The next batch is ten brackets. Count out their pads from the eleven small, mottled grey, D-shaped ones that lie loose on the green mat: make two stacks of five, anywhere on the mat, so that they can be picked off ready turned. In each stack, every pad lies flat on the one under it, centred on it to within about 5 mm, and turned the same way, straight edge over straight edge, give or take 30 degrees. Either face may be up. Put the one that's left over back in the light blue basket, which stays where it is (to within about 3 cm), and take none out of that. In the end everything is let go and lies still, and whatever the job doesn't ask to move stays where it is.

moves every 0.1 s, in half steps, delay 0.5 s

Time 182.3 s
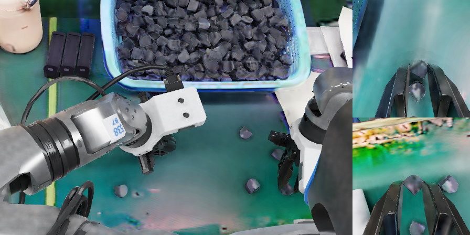C567 R571671284491587451403502523019e609606290 L528672302556582513528497404018e474617269

R488496500500546502504 L489492507504510499490
R488498500500546502500 L489494507504510499490
R490498499500544502500 L489492508506508499490
R490498499500544502490 L489492508506508499490
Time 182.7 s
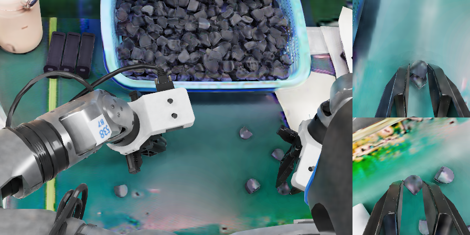C567 R570671284478587456412502548019e613604287 L525672301557581510523496403018e472615267

R490496501500544502490 L489492507506508499490
R490496499498546502504 L489494507504510499490
R492498499498546502500e518504476 L487494506504510499490
R492498499498546502500e516506476 L487494506504510499490
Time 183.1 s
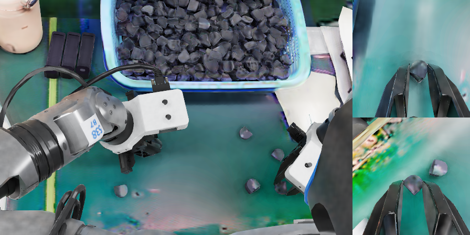C567 R568671284466587464429501570019e617603283 L523672301558581507517496402018e472614267

R492496503502544502490 L489492507506508499490
R491494505502528500490 L491494507506506499490
R494496501500526500504 L493494505506506501490
R494498499500530502500 L491494505504506501490
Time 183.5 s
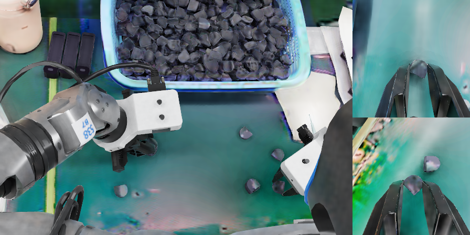C567 R567671284458587474450502587019e619602280 L521672300559581504512496401018e472614266

R492498497500528502500 L491494507504506501490
R494498497498530502490 L491492509504506499490
R494498499498532502490 L491492509506506499490
R494498497498528502504 L493492509506506499490
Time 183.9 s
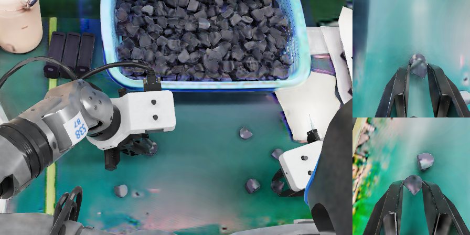C567 R566671285454587485470501595019e621603277 L520672300559580502508497400018e471613266

R496498497500530500500 L491492507506506499490
R494498497500532500500 L491494507504506499490
R497498495498528502490 L493492507504506499490
R496498497498528502490 L491494507504506499490
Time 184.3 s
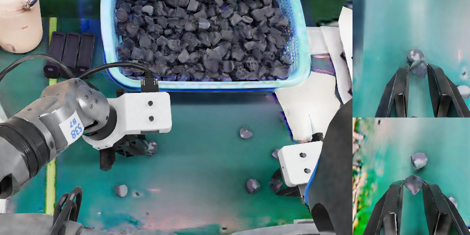C567 R565671286451587494488501599019e622603276 L519672300559580499504496400018e471613265

R494498497500532502504 L493494505504508499490
R495498495500528500500 L493492507506506499490
R495496493498516502500 L495494507
R495496495498504502490 L497494508
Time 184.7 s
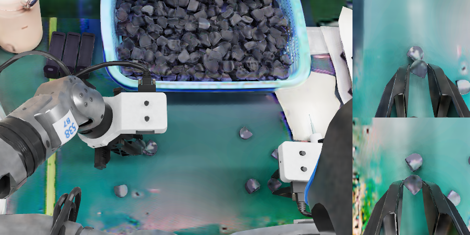C567 R565671286451587503506500600019e622604275 L517672300559580497501496400018e471613265

R497498495 L497494508
R497498495498500502504 L499494508
R497498495 L499494508
R497498495 L499494506
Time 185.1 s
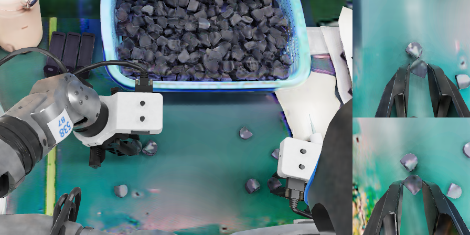C567 R565671287452587511522500598019e623605275 L516672299560580496497497400018e471613265

R499500496500500502490 L499494506
L501496504
R498500500502500500504 L502498502
hold
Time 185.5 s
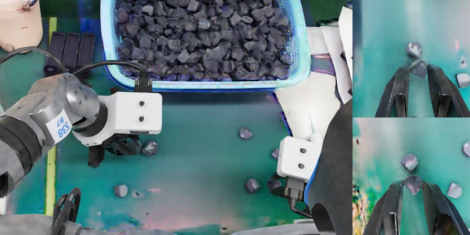C567 R565671286452587511522500597019e623605275 L516672299560580496497497400018e471613265

hold
R500500500500498500490
hold
R496502501500500500504 L508500501500502500490
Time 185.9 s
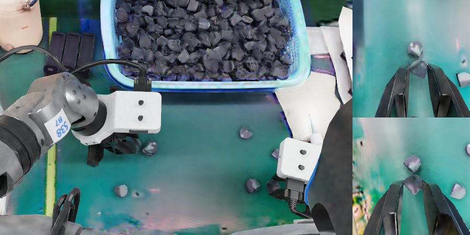C567 R564671286451587510523502597019e623605275 L516671300560580497497498400018e471612265

R492502503 L512500502500504500490
R487502504 L516502502498506500490
R489502505500502498490 L514504500498506502490
R491502505 L512504500
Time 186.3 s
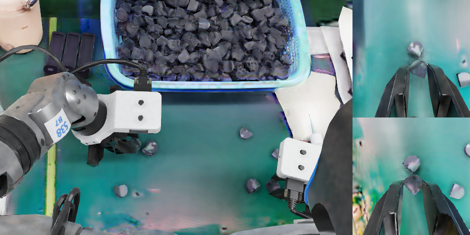C567 R564671286451587510522501597019e622605275 L516671300560580497497498400018e471613265

R493502505500502500504 L508504497498504502490
R493502505 L511504495
R491502507 L510504497498506500490
R491502505500500500490 L508506497
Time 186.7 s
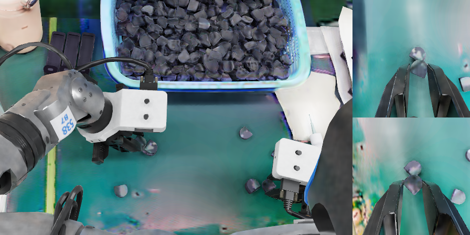C567 R562671286451587510522501598019e622606276 L519671301560580495494499400018e472613266

R493500507 L508506497
R493500505500502498504 L508504497500504502490
R493500505 L510504497
R493502505 L508504497
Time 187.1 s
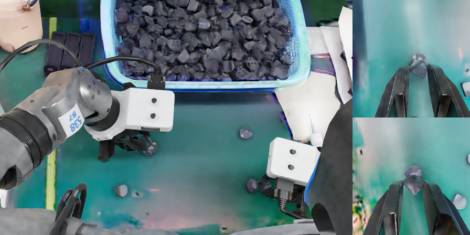C567 R561671286451587510522501598019e621607278 L520671301560580494492499400018e472614268

R497504506500502500490 L507508497
R497506506 L504510499
R497508504500500500504 L502512498
R498508502 L500510498
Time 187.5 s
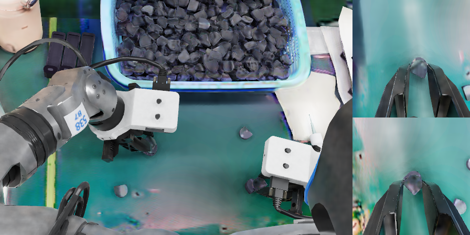C567 R559671286452587510522501598019e620608279 L522671301559580493489499401018e473615268

R498506502 L501508496
R500502502500500500490 L501506496
L501506496
R500500500500500500504 L501506496
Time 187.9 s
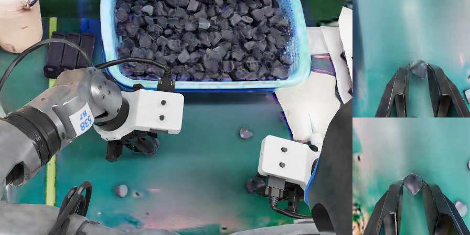C567 R559672287452587510522501597019e619609280 L522672301559580492489499401018e473615269

L501504494
L501504496
R500500500500500500490
hold
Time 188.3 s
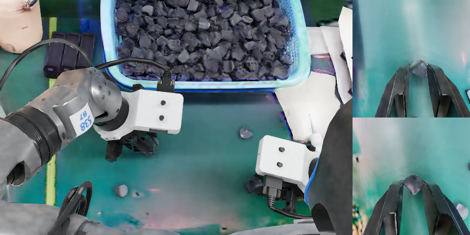C567 R558673287452587510522501597019e618610280 L522672301559580493489499401018e474616269

R500502500500502500504
hold
R500500500500500500516 L500500500500502500516
R500500500500500500516 L500500500500502500516
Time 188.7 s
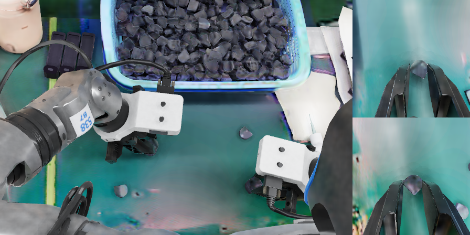C567 R558673287452587510522501597019e618610280 L523673300559580492489498401018e474616269

R500500500500500500511 L500500500500502500512
hold
hold
hold
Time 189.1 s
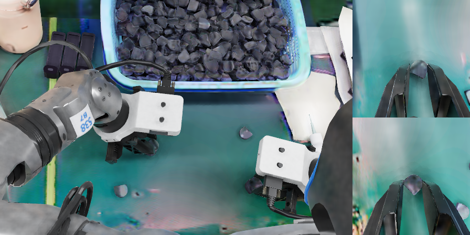C567 R559673287452587510522501597022e618610280 L523673300559580492489498401021e474616269

hold
R500488500 L500486502
R500476500 L500474502
R500474500 L500474500
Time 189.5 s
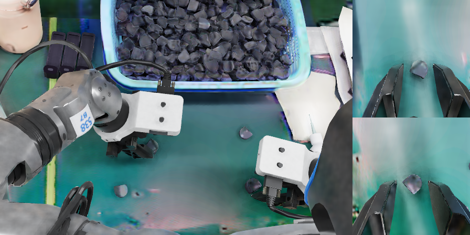C567 R559673287452587510522501597033e619610280 L523673300559580492488498401032e474616269

R505484505500502500500 L495482491498506498500
R511494510500504500500 L489492480498514500500
R514498514500506500500 L483496475500520500500
R512498516500506502500 L483500477502518502500
R514500518500508502500 L482504473502522502500
R517500521502508500500 L480504471501524504500
